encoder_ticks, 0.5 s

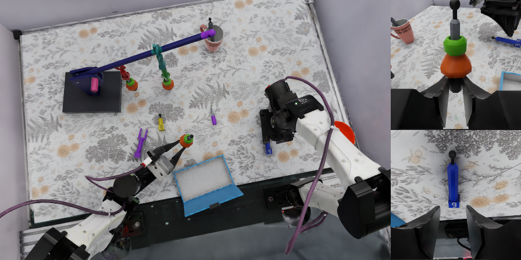R joints 11 84 51 -57 -1 18, 192 -256 55, 1 0 -100, -13 -99 0, 37. L joints -44 78 9 72 17 7, 219 31 140, 49 -87 3, -86 -49 -14, 18. Camera 116 9 883, 18 -3 -98, -18 -98 0
2171,3002,2633,1395,2039,2256,37,1546,2936,2146,2862,2245,2122,18

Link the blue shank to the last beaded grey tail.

2175,3018,2599,1470,2042,2254,38,1546,2936,2146,2862,2245,2122,0
